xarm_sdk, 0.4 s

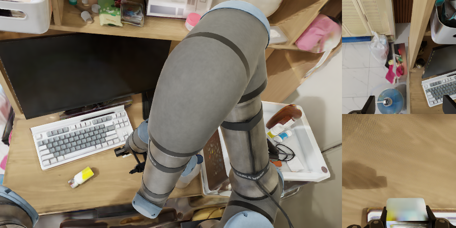R 372 -103 85, 24 12 -96, -35 94 3, 50. L 373 368 627, 49 2 -87, 2 -100 -1, 88. Camera -7 10 947, 51 -29 -81, -16 -96 24
right.set_servo_cartesian([371.8, -102.7, 85.2, 178.5, 15.5, -159.8])
right.set_gripper_position(489)
left.set_servo_cartesian([372.5, 368.3, 626.5, -179.4, -29.2, 0.7])
left.set_gripper_position(850)

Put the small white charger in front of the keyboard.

right.set_servo_cartesian([338.4, -48.7, 33.0, 180.1, 22.0, -156.9])
right.set_gripper_position(102)
